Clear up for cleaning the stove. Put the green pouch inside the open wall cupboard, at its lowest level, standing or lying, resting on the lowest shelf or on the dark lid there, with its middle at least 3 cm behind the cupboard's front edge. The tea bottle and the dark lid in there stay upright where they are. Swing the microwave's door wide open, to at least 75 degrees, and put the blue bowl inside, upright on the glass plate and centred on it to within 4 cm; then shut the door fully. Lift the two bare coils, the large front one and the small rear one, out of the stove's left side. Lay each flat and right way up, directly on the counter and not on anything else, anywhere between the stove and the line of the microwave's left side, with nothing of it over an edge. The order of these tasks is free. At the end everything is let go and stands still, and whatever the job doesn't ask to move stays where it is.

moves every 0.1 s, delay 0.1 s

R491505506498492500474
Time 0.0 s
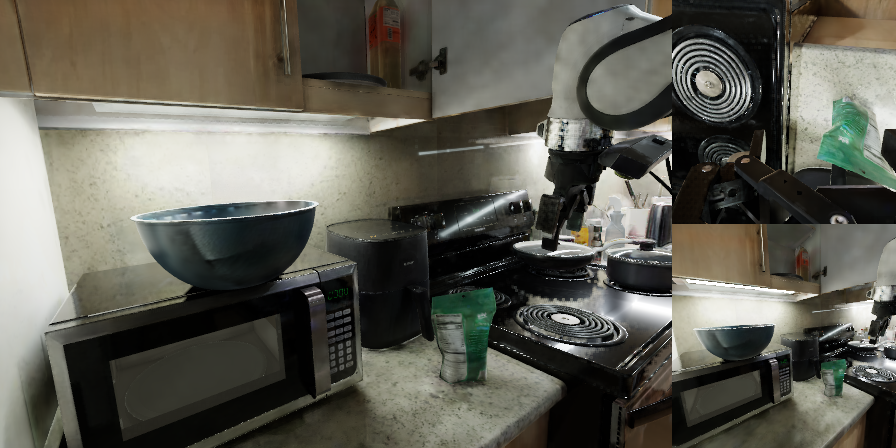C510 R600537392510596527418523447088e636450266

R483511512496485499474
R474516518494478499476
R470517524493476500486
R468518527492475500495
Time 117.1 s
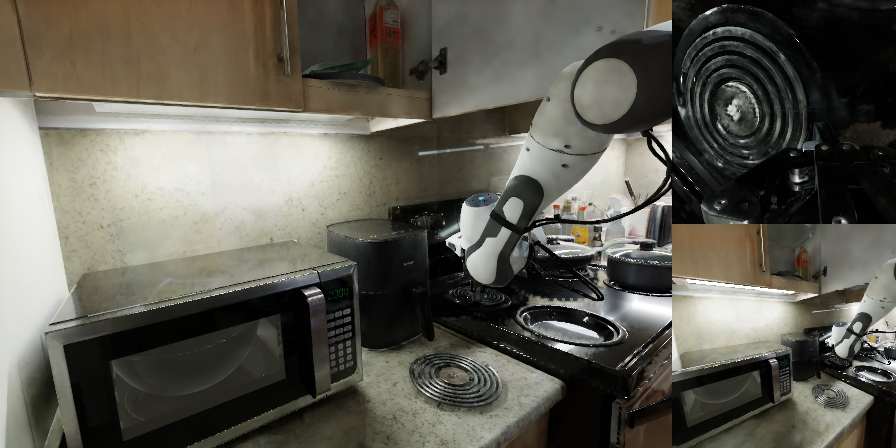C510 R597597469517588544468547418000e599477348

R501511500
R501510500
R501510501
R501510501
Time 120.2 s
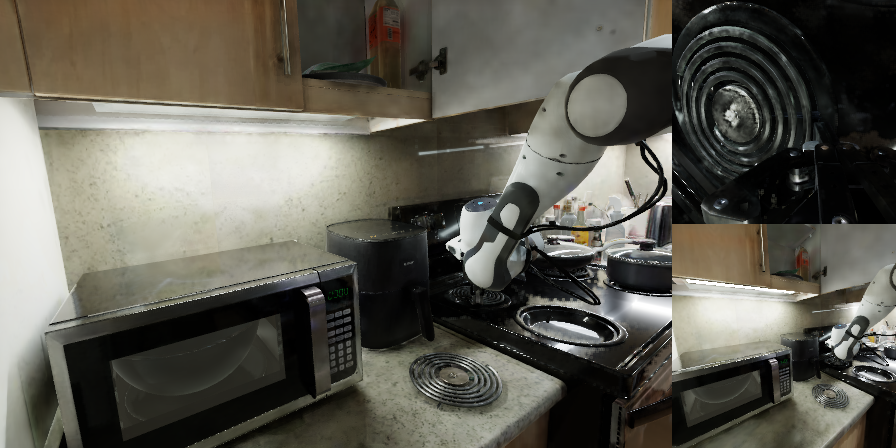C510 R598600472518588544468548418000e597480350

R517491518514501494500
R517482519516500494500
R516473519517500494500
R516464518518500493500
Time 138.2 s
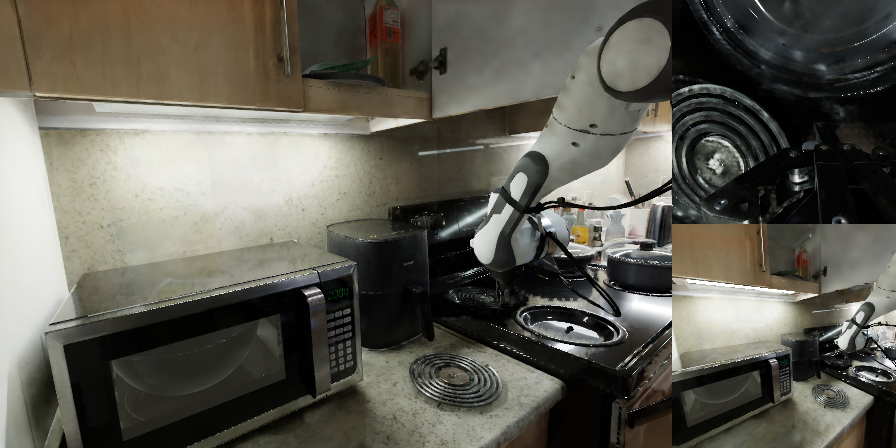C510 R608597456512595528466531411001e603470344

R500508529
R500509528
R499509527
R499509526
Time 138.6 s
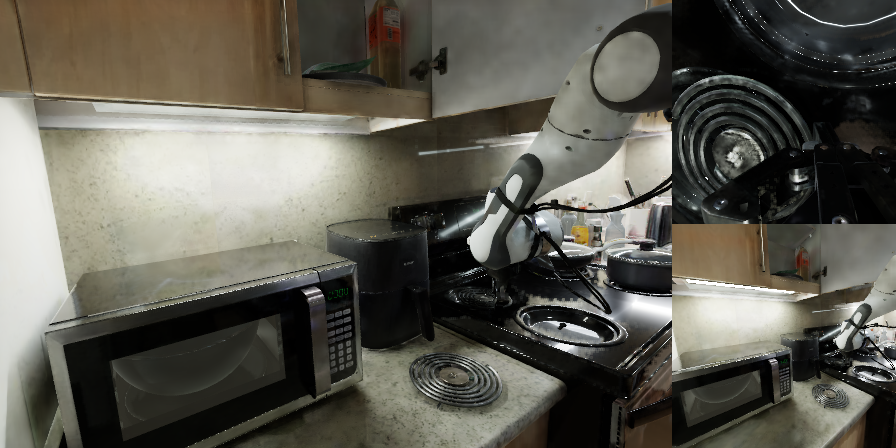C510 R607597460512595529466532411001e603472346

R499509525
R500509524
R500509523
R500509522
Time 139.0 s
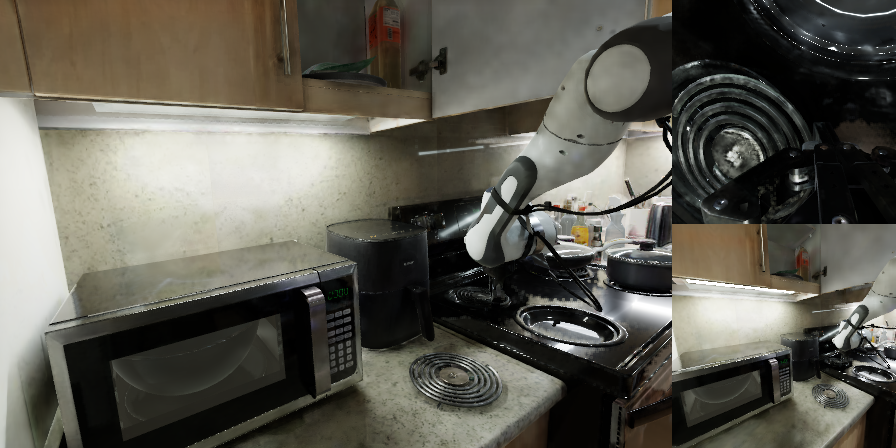C510 R607597464512595529466532411001e603474347

R500509522
R500509519
R500509516
R500509513
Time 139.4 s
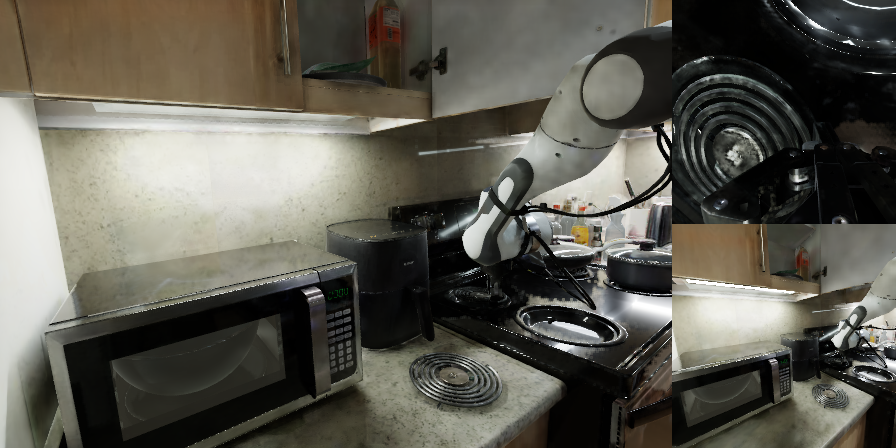C510 R607597467512595529466532411001e603476349

R500509512
R500508510
R500506508
R500503504
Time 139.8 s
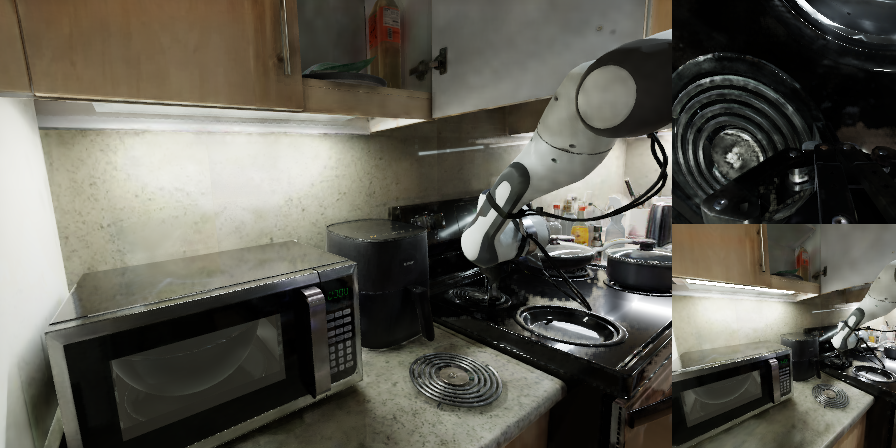C510 R607600469512595529466532411001e603478351

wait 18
R500495495
R501491489
R493486492504500499500
R486483494507500498500
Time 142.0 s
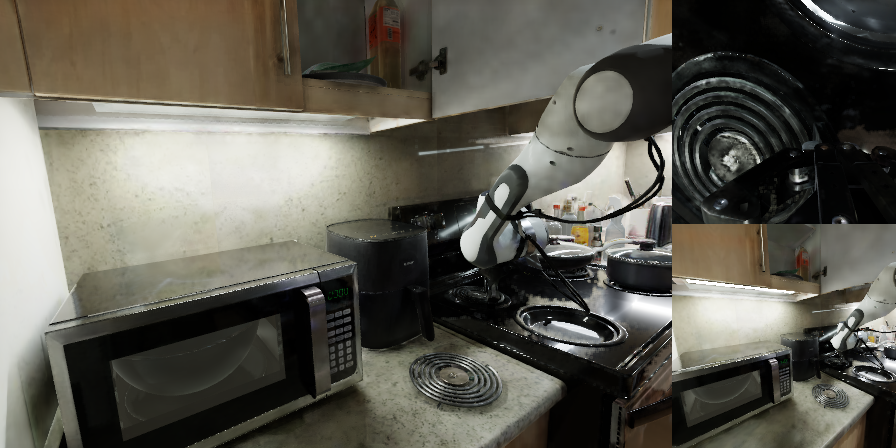C510 R607599470512594531466533412001e602478351

R482487494508501496500
R483495491507502496500
R487502488505502495500
R492505487504502496500
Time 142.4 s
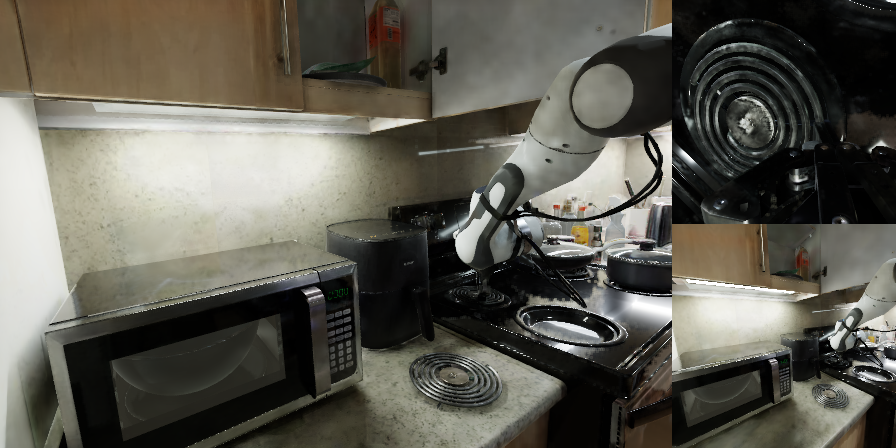C510 R599594472513591540468542415001e598477348

R497506489503502496500
R498507491503502496500
R498508492503502496500
R497509493503502496500
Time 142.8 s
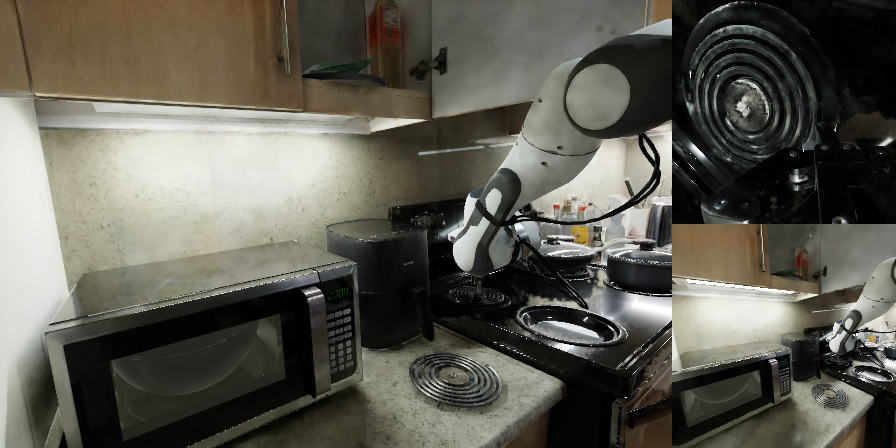C510 R597594472514589544468546417001e595477347

R499509492502502496500
R502509492500502496500
R505508492499502497500
R506507492499502497500
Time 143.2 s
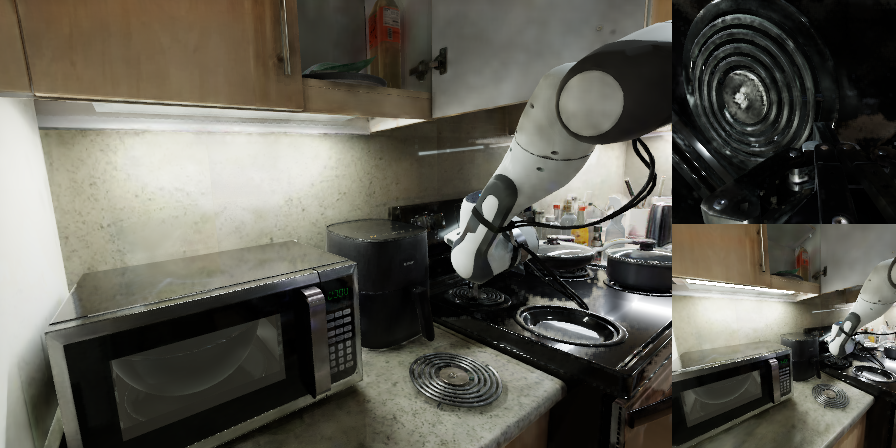C510 R595594471515588546469548418001e592478346

R507506492499502498500
R506506492499502498500
R504506492
R502504494
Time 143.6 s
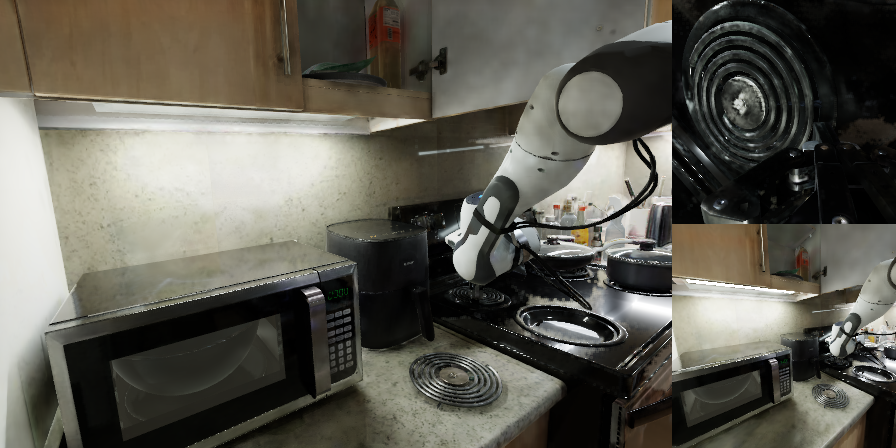C510 R597595470517588545469548418001e592478346

R500502496
hold
hold
hold
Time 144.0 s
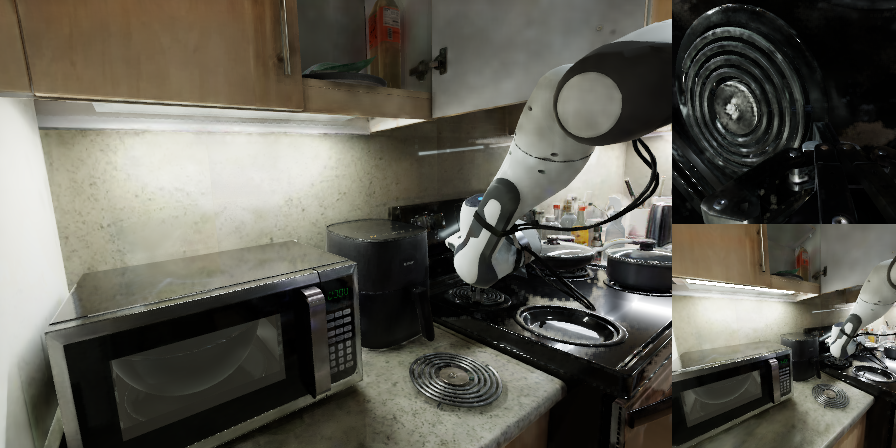C510 R597596469518588544469548418001e591478346

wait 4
R500502501
R500505501
R500507501
R500510501
R500511502
R499512502
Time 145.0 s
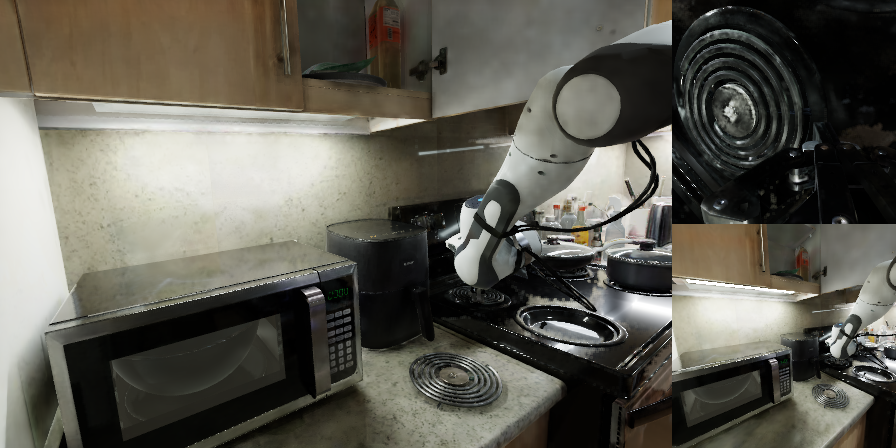C510 R597597469518588544469548418001e591479346

R499512503
R499512503
R498512503
R498512504
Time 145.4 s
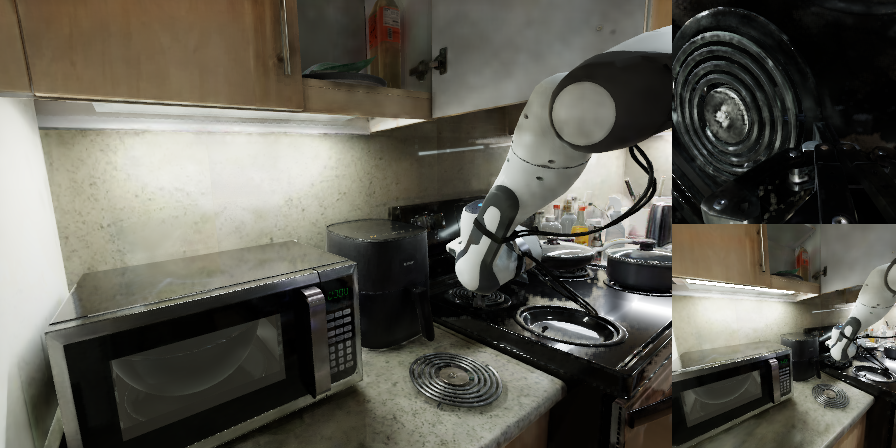C510 R598600469519588544469548418001e591480347

R498512504
R500500500500500500500
hold
hold
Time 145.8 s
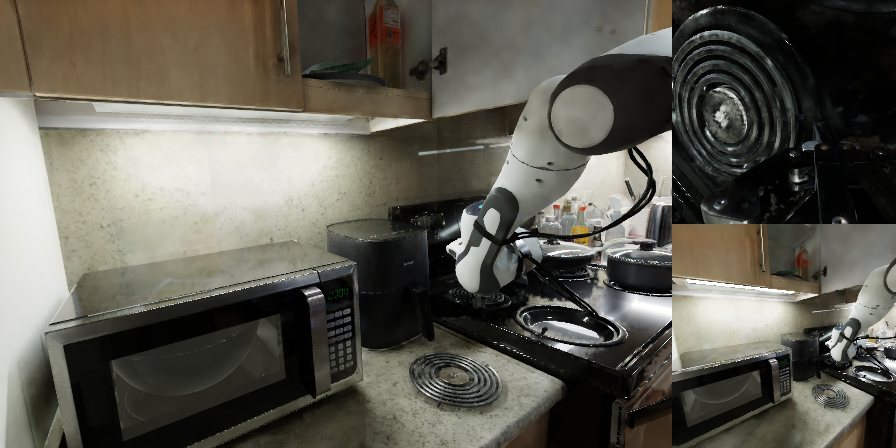C510 R597600469518587545469549418001e591480347

hold
R500499502499501501500
R500497504
R501497507
R502497510
R503498511
R503500512
R502502510497501501500
R500503508497500501500
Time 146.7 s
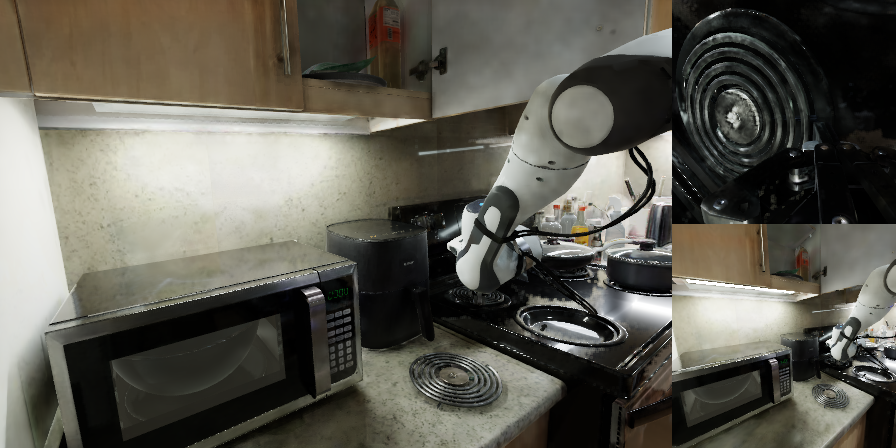C510 R599598471519587546468549419001e591481348

R498504506
R498505505
R498504504
R498504504
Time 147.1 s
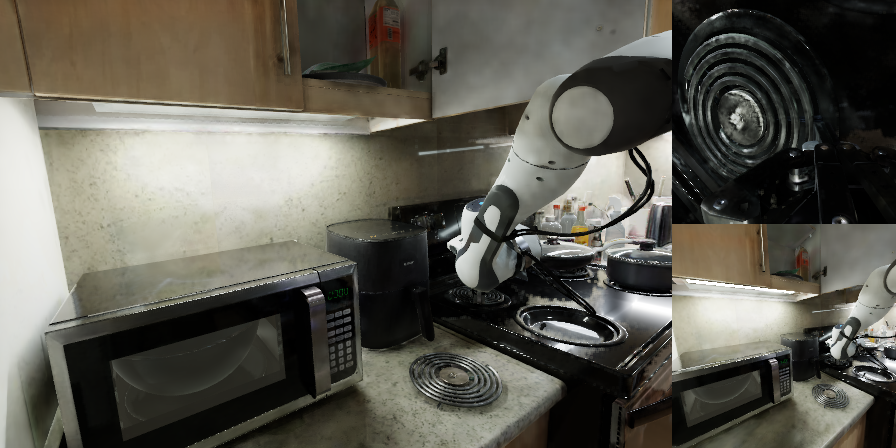C510 R599599472519587545468549419001e592481348

R499503504
R500502504
R501501504
R501501504
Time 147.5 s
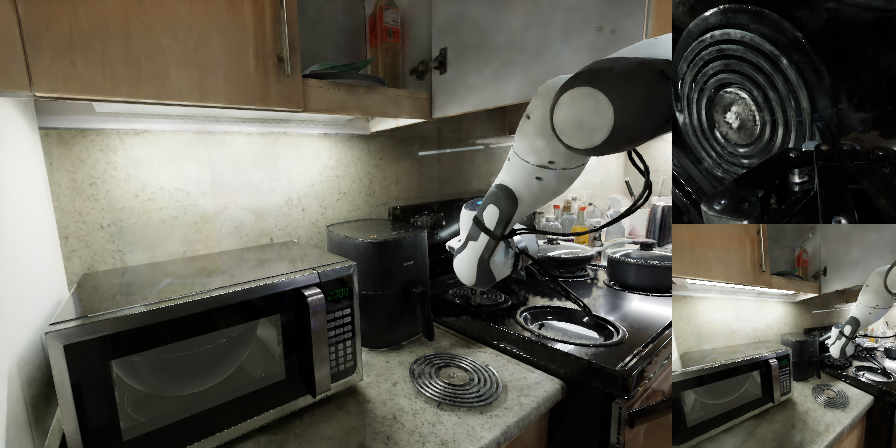C510 R598599472518588543468547417001e592481349

R501501504
R501500504
R501500504
R505500506505501499500
R508499508508501497500
R512495513512501496500
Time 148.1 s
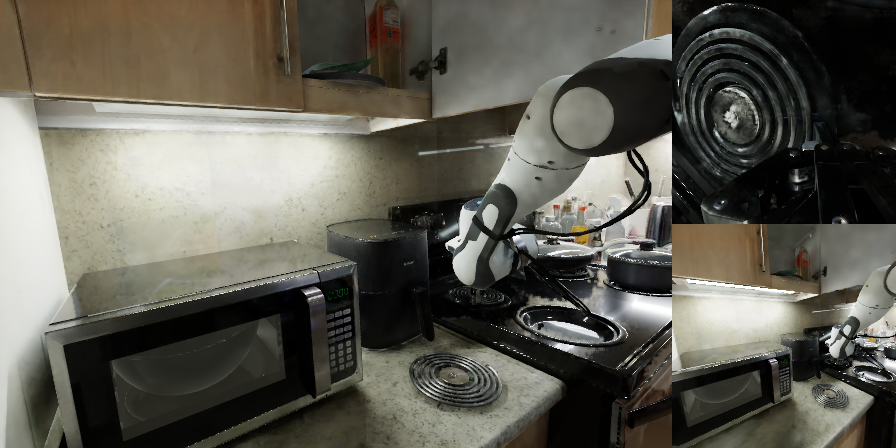C510 R598600472518588543468547417001e592482349

R516491519516501495500
R515481520517501494500
R515473520518501494500
R514464519519501493500
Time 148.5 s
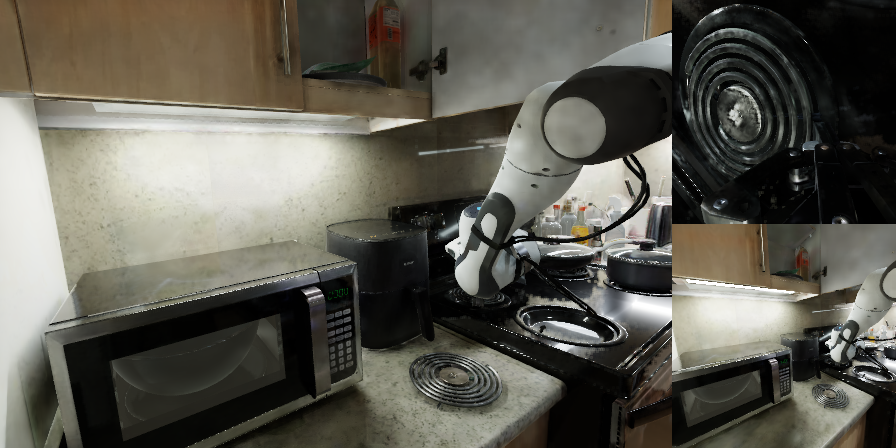C510 R598599472521584550470554421000e586483347

R514455518521500493500
R515450520522500492500
R517449521522500492500
R518451524521501493500
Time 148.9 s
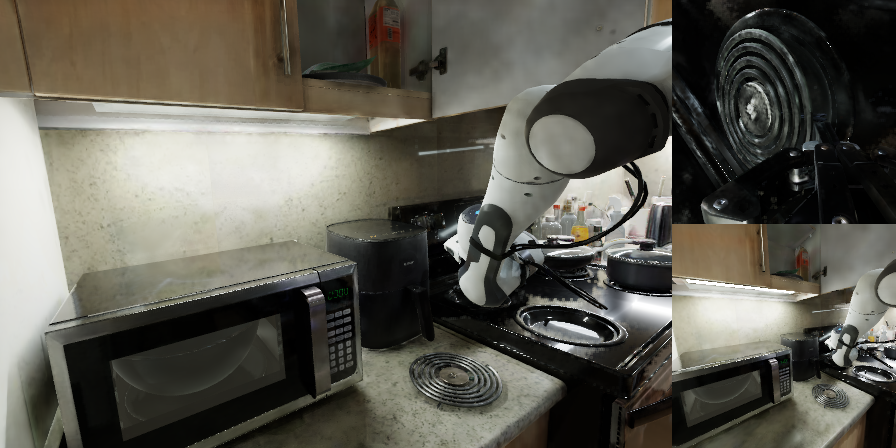C510 R599591473526575561474566429000e578484342

R519454525520501494500
R518465522516501495500
R517476518512501497500
R515485514508501498500
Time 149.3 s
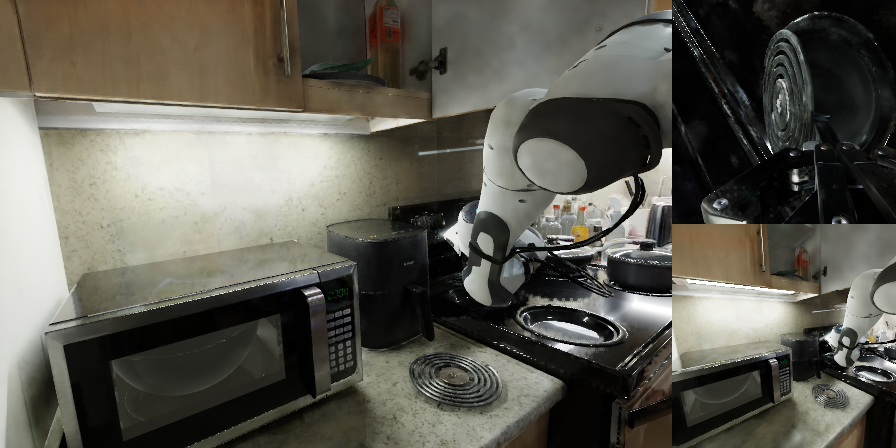C510 R600582477529566569478575437000e573486338

R514491511507501499500
R513493510506501499540
R513494509506502499540
R513496509505502499540
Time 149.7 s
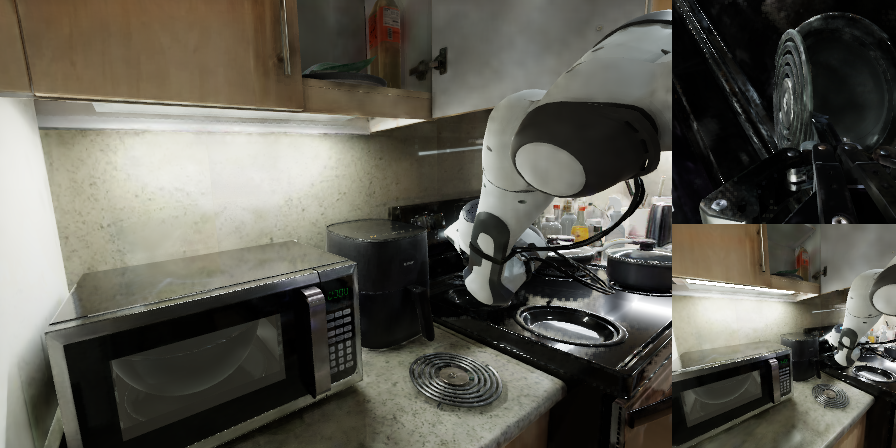C510 R600580478529565570478576439016e572487338

R513497508505502499532
R512499508505502500523
R512500507504502500514
R511500506504502500506
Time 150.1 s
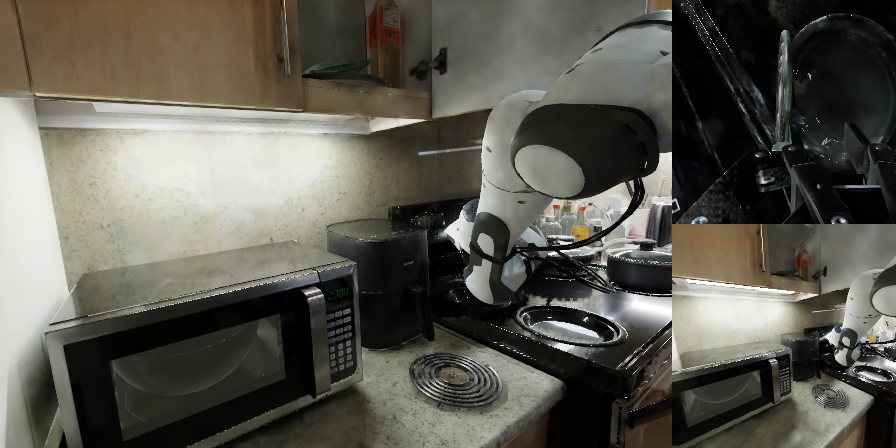C510 R601580478530564571479577439044e572487338

R510500505504502500500
R510500505503502500500
R510501505503502500500
R510501505503502500500
R510501505503502500500
R510501505503502500500
R510501505503502500500
R512495512503502500500
R513489520504501500500
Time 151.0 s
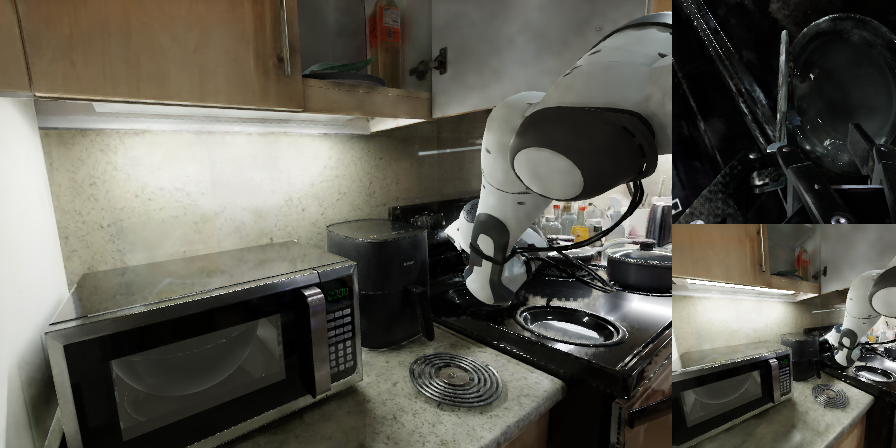C510 R601579479530564571479577440044e572487339

R516484527503501500500
R518483531
R519487532
R517492530
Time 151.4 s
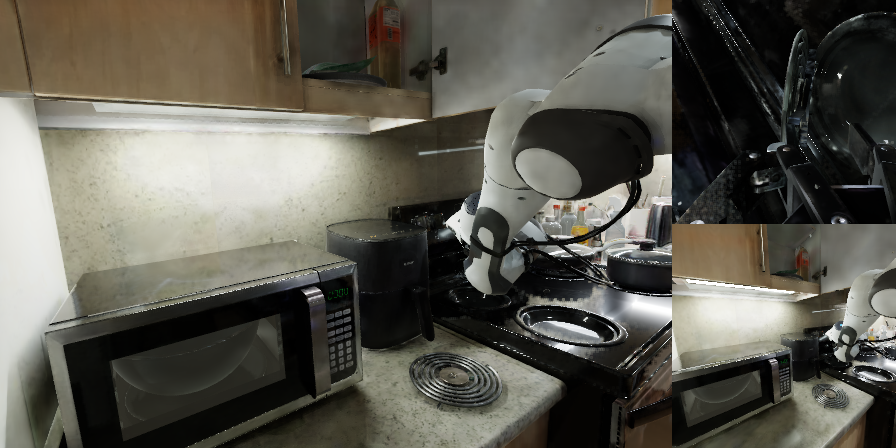C510 R604572487530561574478579443044e575487341

R512501520
R509505516496501501500
R507507513496501501500
R506509510496501501500
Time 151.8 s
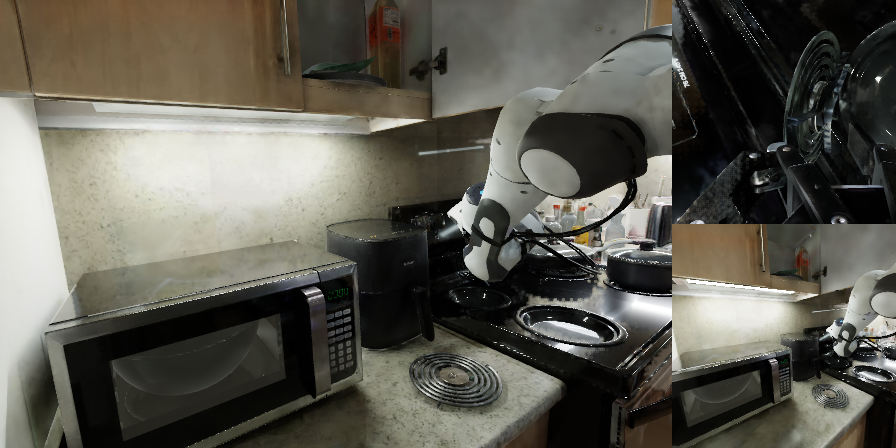C510 R608567495530560574478580444044e580488346

R502506505497500501500
R498503500
R495499497
R493494496498499501500
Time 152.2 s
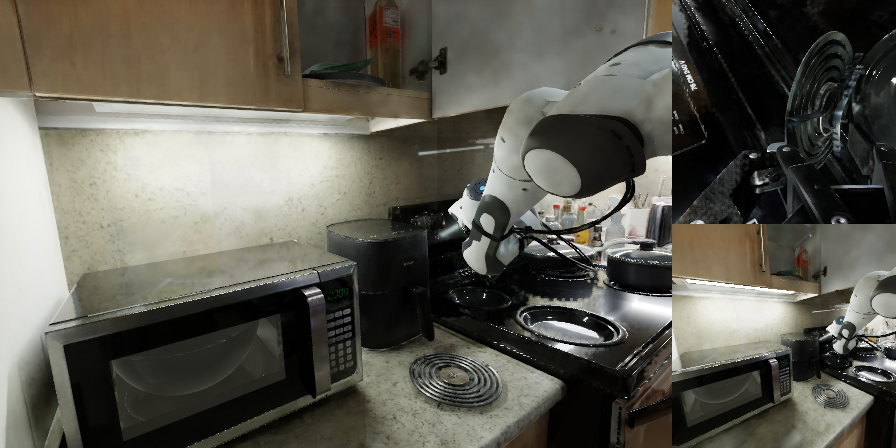C510 R609566497530561574478580444044e582488348

R493494496
R495495495
R497495495
R498494495
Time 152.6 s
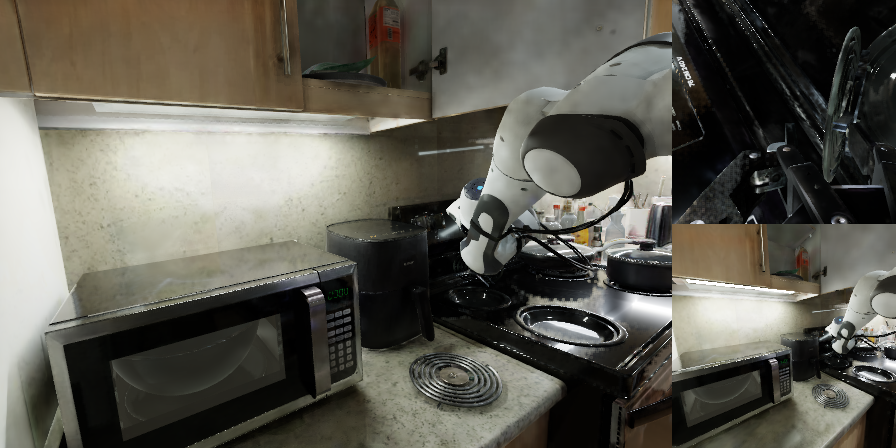C510 R608567498530561573478579443044e582488348

R498493495
R498493495
R498493495
R499494495
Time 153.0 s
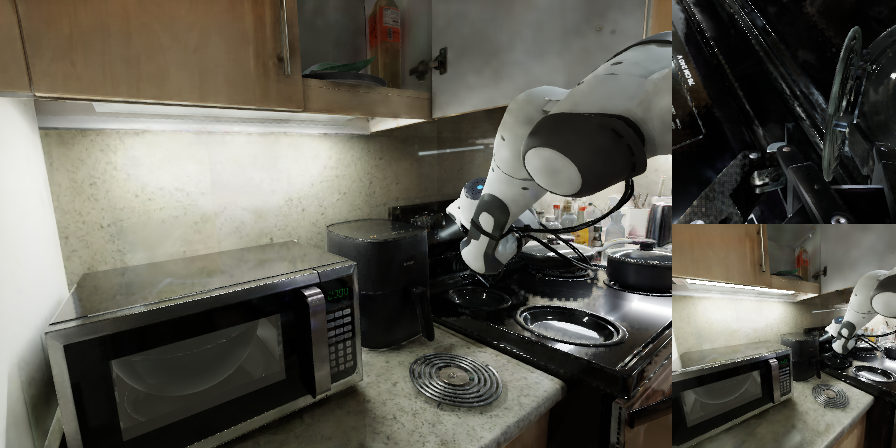C510 R608566498530561573479579443044e583487348

R499497495
R500500495
R500502496
R501503497
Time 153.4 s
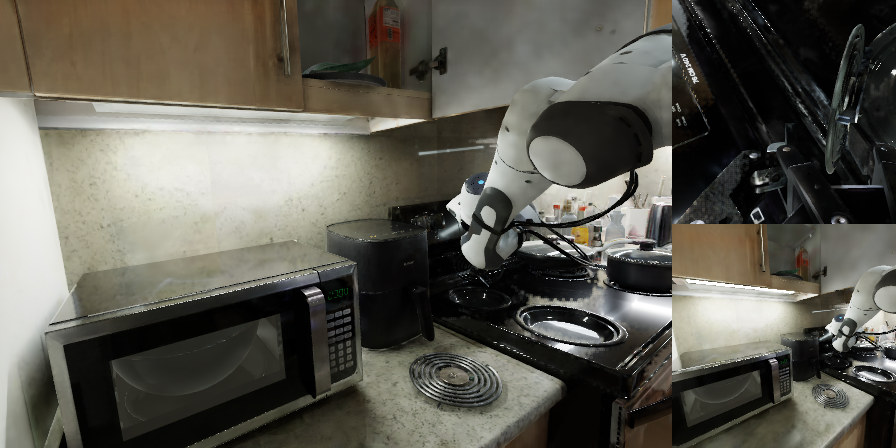C510 R607564497529562573478578442044e584486347

R501503499
hold
hold
hold
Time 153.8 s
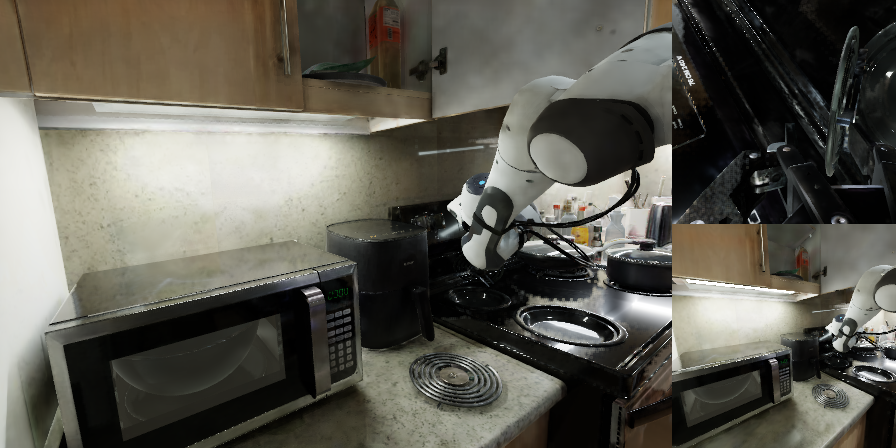C510 R608565496529562573477578442044e584485347

hold
R498506497500500500500
R496513493498500500500
R494519489497500501500
R493522487496500502500
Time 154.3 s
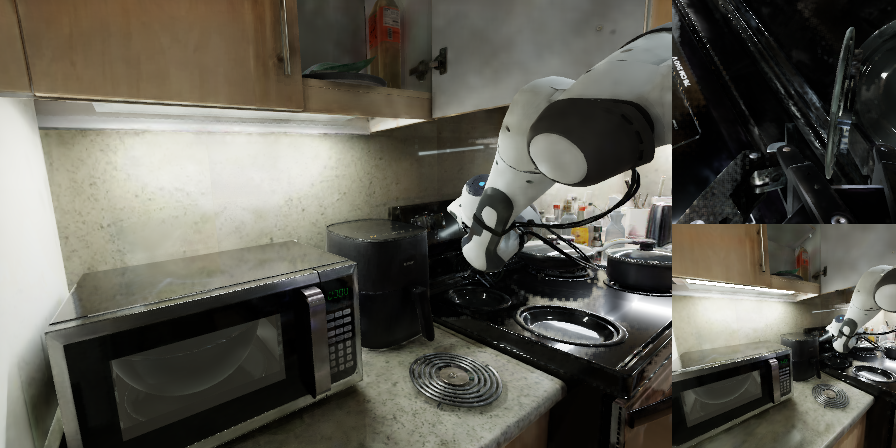C510 R607568494529564572477577440044e583485347

R493523486495500502500
R494521486495501502500
R497514490497501502500
R500506494
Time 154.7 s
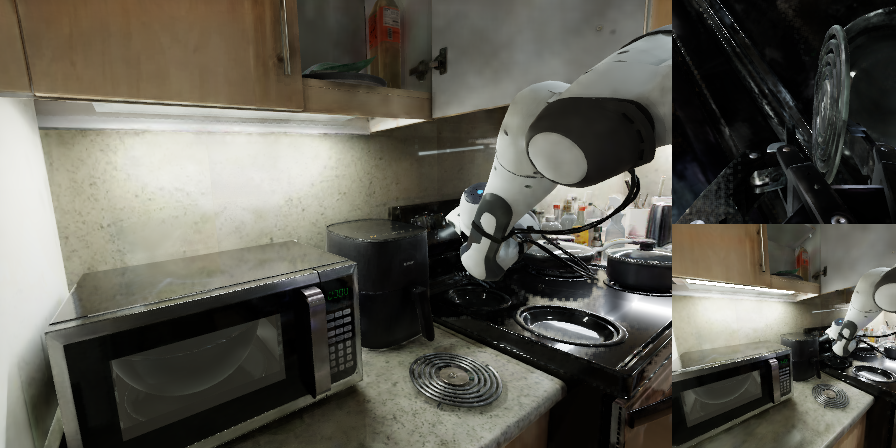C510 R605575491527567569477574437044e583486346

R501500497
R502497499500501501460
R502497499500501501460
R502497499500501501460
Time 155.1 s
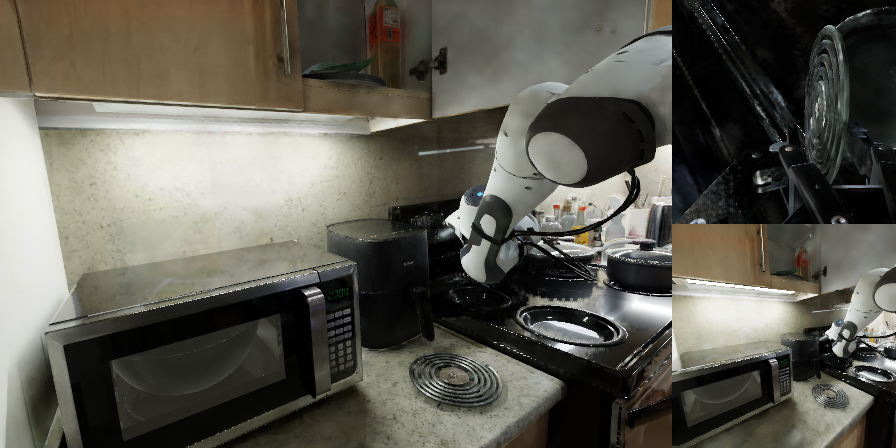C510 R605576490527568568476574436027e583486346

R502497499500501501469
R501498500500501501478
R501498500500501501485
R500498501500500501485
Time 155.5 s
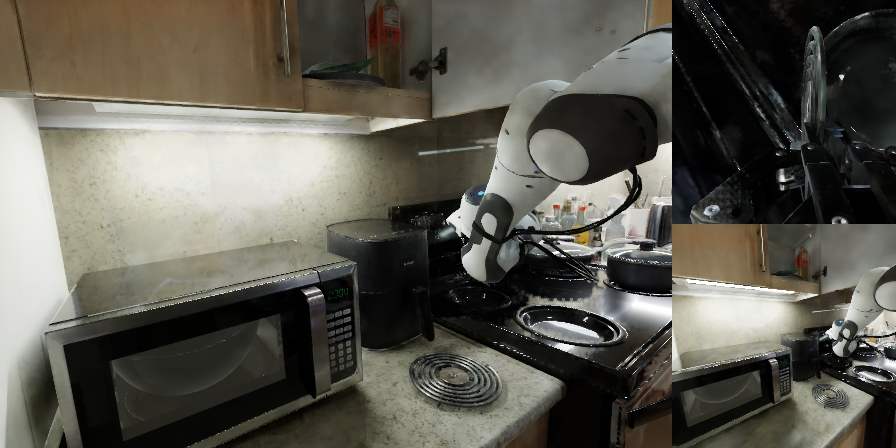C510 R605576489528568568476573436016e583485346

R500498501500500500485
R499498502
R499498502
R499498502
R499499502
R498484498
R496470494
R497471494
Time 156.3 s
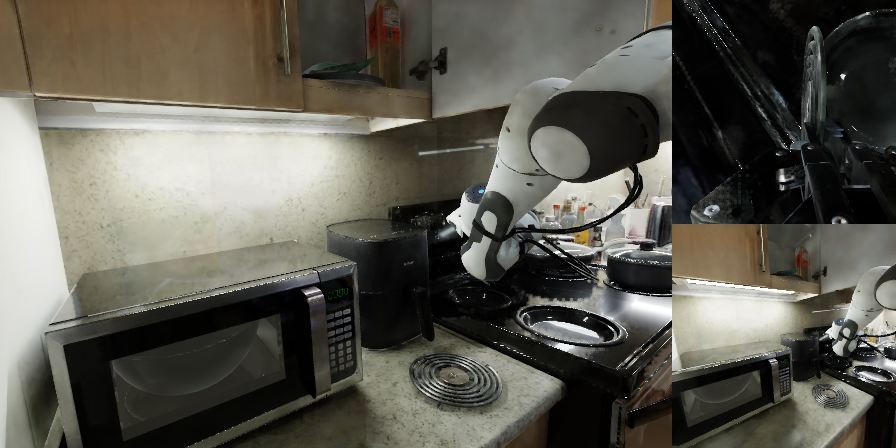C510 R605573490527568568474573437016e583483345

R498478493
R500489493
R502498493
R503501495
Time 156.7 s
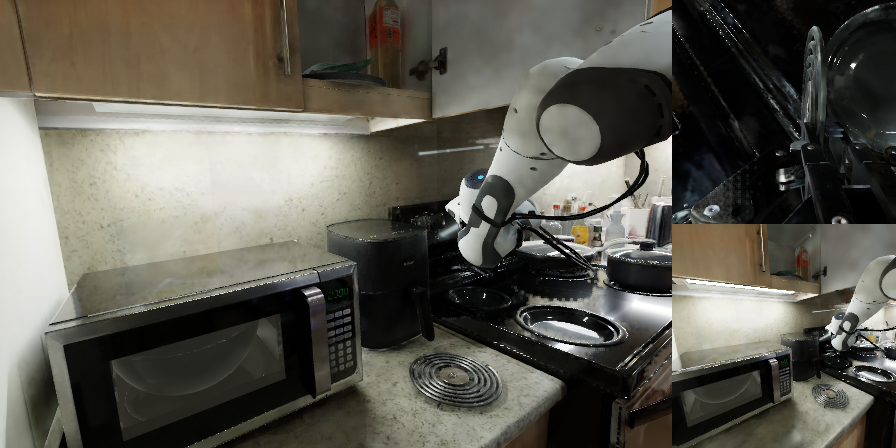C510 R604567489526569568473573437016e584480343

R503501496
R502499498
R501498499
hold
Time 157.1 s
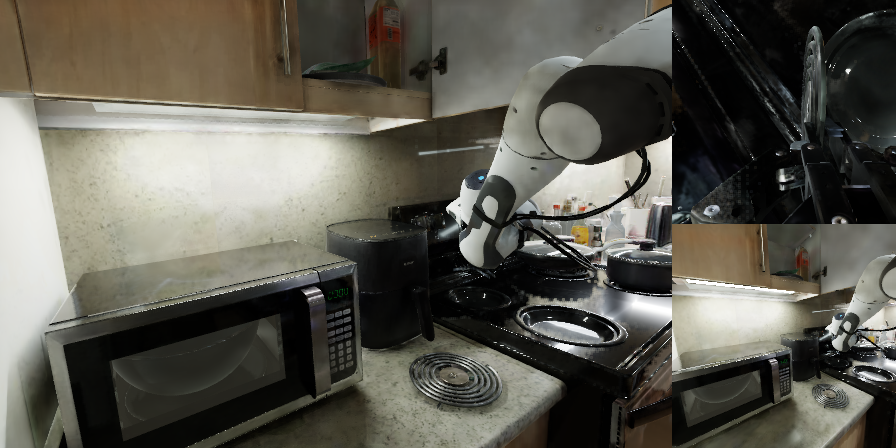C510 R604568488527569567475573436016e584480342

hold
hold
R500500502
R500500502
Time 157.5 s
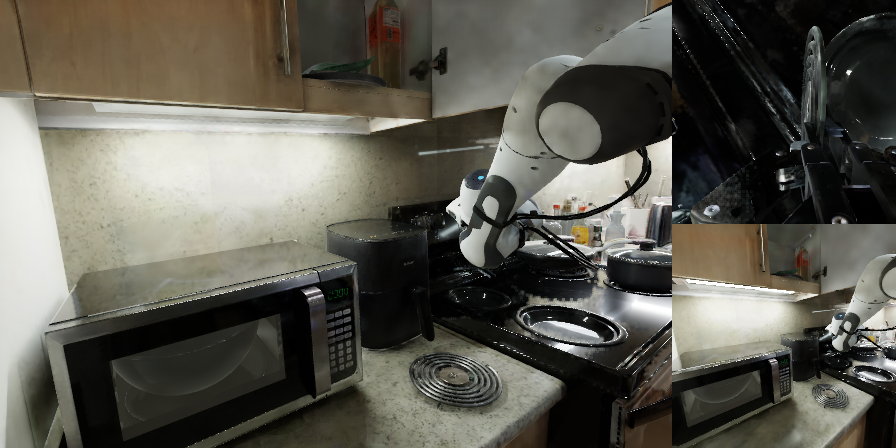C510 R604567488527568568476573436016e583479341

R500500502
R500500502
R500500502
R500500502
R500500502
R500500502
R500500502
R500500502
R500500502
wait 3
R496497488
R491492474499501501490
R487488460
R487489461
R489489453496501503490
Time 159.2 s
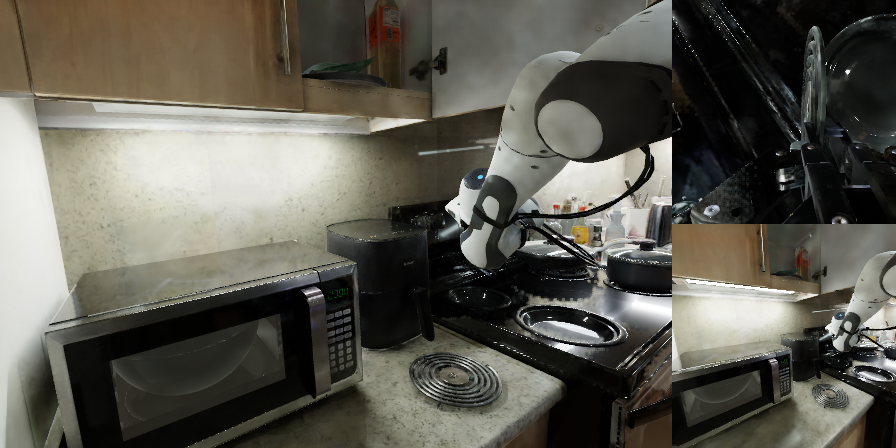C510 R601565482529567568477574437016e580477337

R493490447494502504490
R496490441493502505490
R497493448493502505490
R495495445492502505490
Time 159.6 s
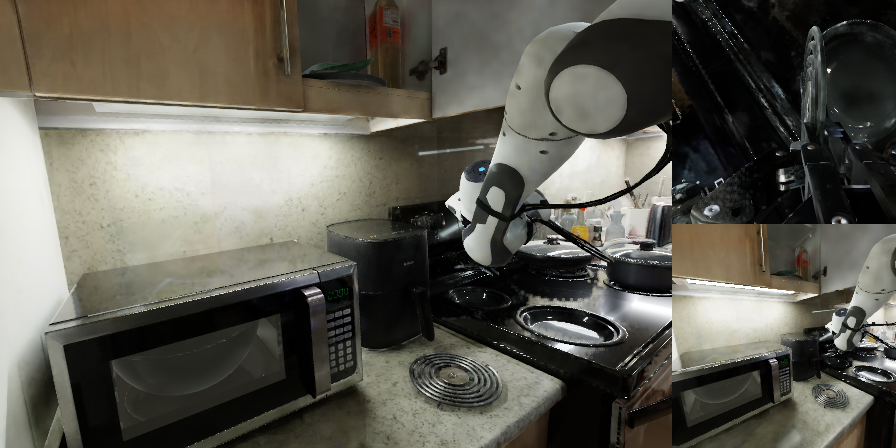C510 R600561473528568567475573436016e579472329

R495496442491503505490
R494495437491503505490
R494497447491502505490
R493498445491502505490
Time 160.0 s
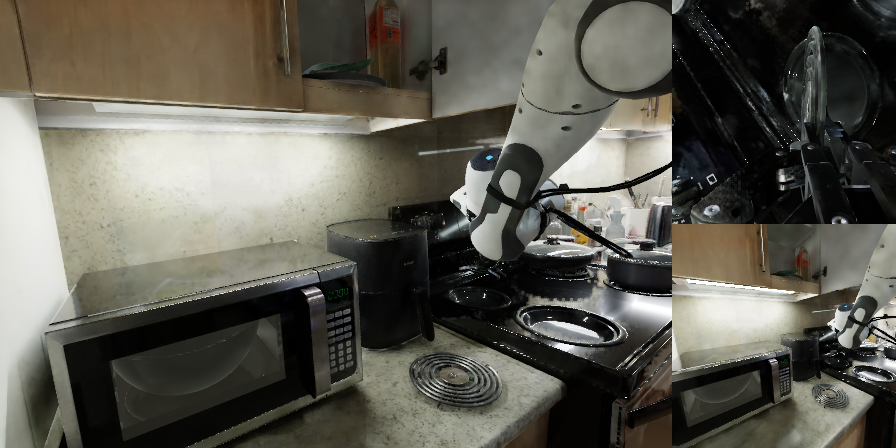C510 R599558461529571564473570434016e579465319

R494499444491502505490
R493497440491503506490
R493501450491502506490
R489504449491502505490
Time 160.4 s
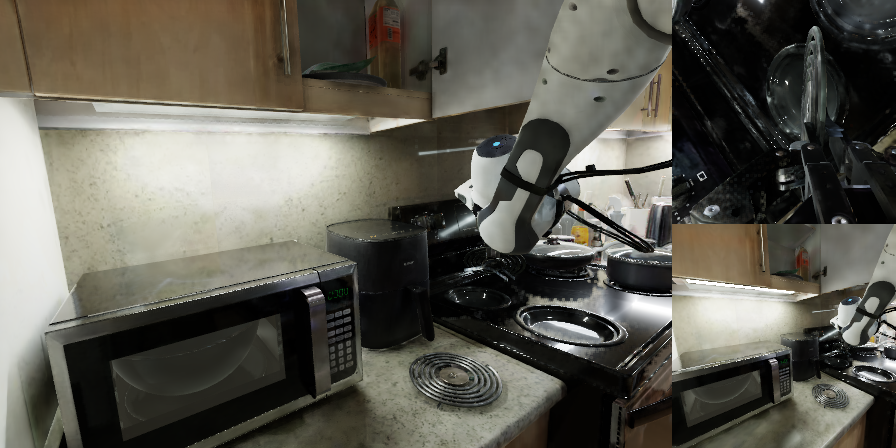C510 R598555448528574561471567432016e581460308

R486506449492502505490
R484505446493503504490
R478507446494503504490
R475509447495503503490
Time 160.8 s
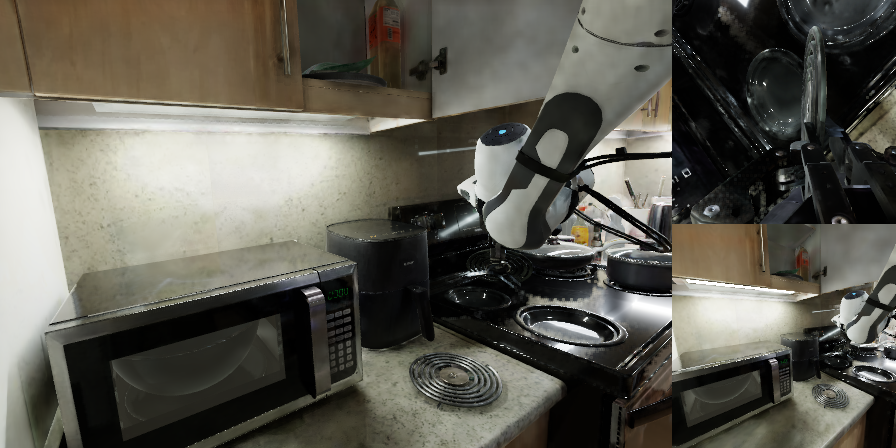C510 R593555436527577558468564430016e583456297

R475509450496503502490
R473509454498504500490
R473508458500505499490
R472507460502505497490
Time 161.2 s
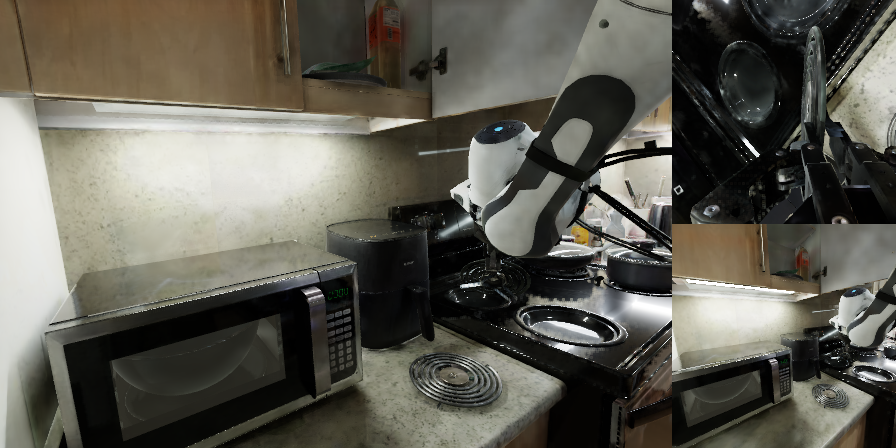C510 R583558423526579556466562429016e583456287

R482503470502505497490
R482503472503505496490
R480505472503506496490
R474508469503506496490
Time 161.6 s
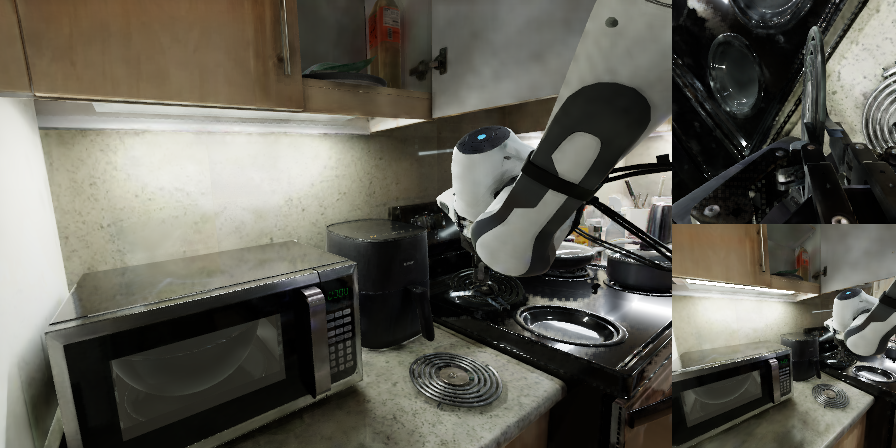C510 R575559416528576558466565432016e578460277

R479507473502505497490
R478507472503505497490
R477507471503505497490
R473509468503506496490
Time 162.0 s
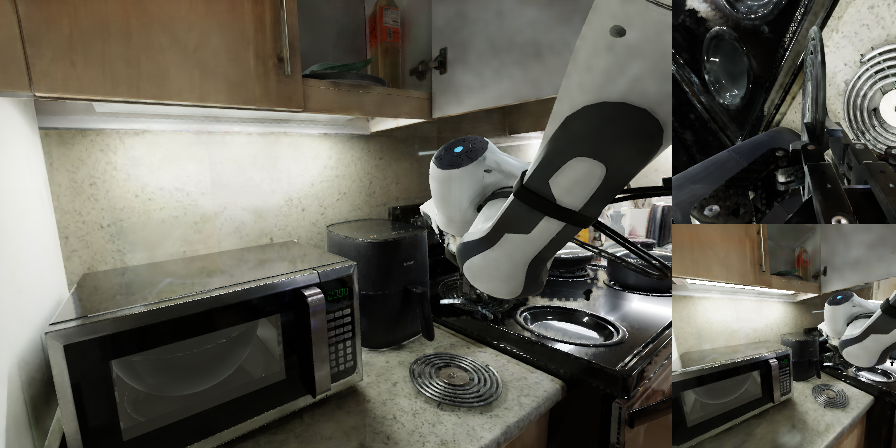C510 R566562409530574560466567434016e574465269

R480507474503505496490
R477506474503505496490
R475505474504506496490
R471506471504506497490
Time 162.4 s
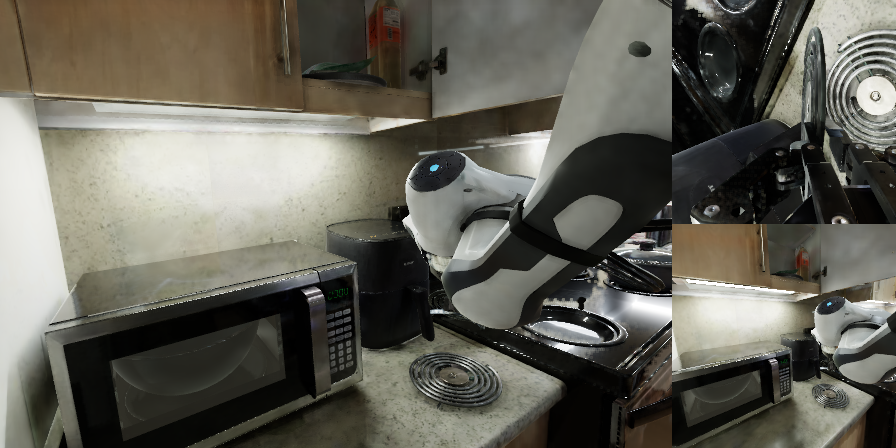C510 R557564401533571562467571437016e571470262

R477504476503505497490
R476505475503505497490
R475506473503506497490
R470507470503506497490
